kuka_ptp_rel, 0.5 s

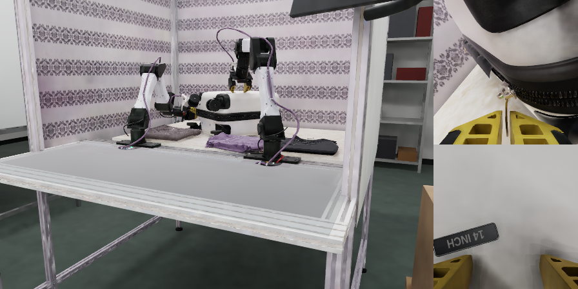R joints 36 116 121 -62 0 -1, 401 -1 225, 42 32 -85, 61 -80 0, 50. L joints 19 129 69 33 75 53, 490 280 86, 48 -86 -13, -80 -38 -46, 3. Camera -1213 -687 312, 88 44 -20, 45 -89 0

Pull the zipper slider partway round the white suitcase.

R: PTP_REL {A1 -0.12, A2 0.15, A3 0.25, A4 -0.23, A5 -0.21, A6 -0.09}
R: GRIP(50.0)
L: PTP_REL {A1 -1.53, A2 -8.94, A3 -23.97, A4 34.52, A5 -15.34, A6 -16.73}
L: GRIP(0.0)
